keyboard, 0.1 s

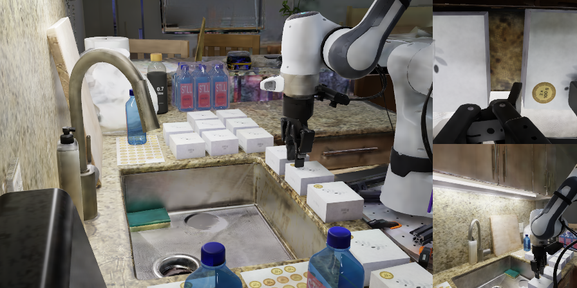R 193 401 1067, 1 100 0, 26 -1 -97, 40. Camera 459, 0 32 95, 100 0 0

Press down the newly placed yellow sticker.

> a1 r1 x1
